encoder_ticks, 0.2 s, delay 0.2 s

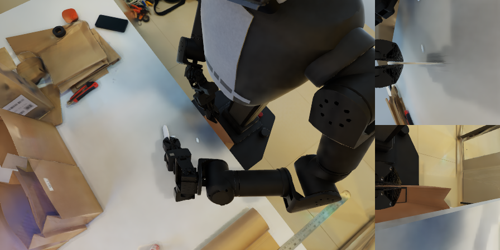R joints 36 -28 29 -103 31 -6 40, 42 2 -57, 0 74 -67, 100 0 0, 1. L joints -4 28 -31 -103 159 6 70, 280 -19 72, -14 -74 -65, 88 -39 26, 3. Camera 340 194 875, -18 -26 -95, -82 58 0
2455,1730,2375,879,2401,1984,2508,1,2003,2370,1691,880,3858,2112,2841,3

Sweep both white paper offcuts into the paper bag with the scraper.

2455,1730,2375,879,2401,1984,2508,0,2053,2401,1701,834,3854,2106,2833,0
